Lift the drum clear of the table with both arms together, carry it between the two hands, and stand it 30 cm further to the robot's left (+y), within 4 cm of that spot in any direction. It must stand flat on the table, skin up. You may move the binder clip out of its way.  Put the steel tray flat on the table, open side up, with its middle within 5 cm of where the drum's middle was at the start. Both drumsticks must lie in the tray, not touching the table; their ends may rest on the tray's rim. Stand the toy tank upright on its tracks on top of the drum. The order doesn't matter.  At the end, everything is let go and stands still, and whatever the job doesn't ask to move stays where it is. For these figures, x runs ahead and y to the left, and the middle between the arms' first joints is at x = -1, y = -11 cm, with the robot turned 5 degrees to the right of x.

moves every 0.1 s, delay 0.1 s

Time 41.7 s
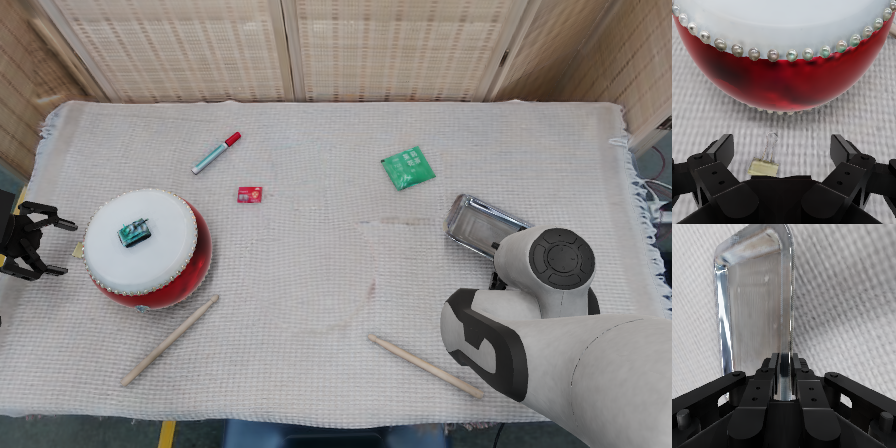C566 R575695316518594529453534419011e544558223 L362703324557582502504500400085e401582259

R495457499e490490457
R494464501e495492465
R494472502502499502490e499494473
R495481502e500496482
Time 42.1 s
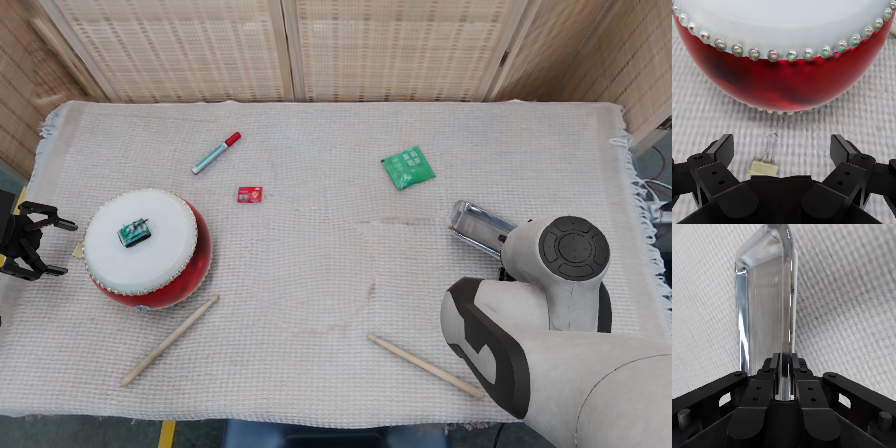C566 R574686315519594528453534418009e541556215 L362703324557582502504500400085e401582259

R498490502
R500497501
R501499502
R500498503
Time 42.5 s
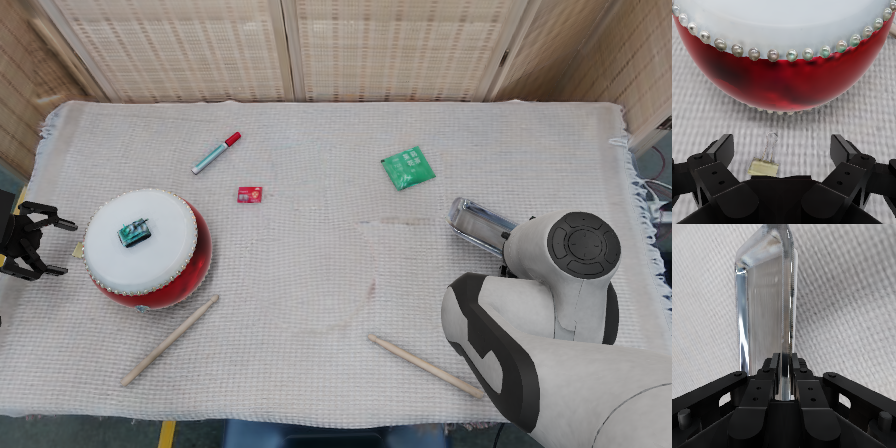C566 R573683315518594529453534418009e542555211 L362703324557582502504500400085e401582259

R500497504
R500497503
R500498502
hold
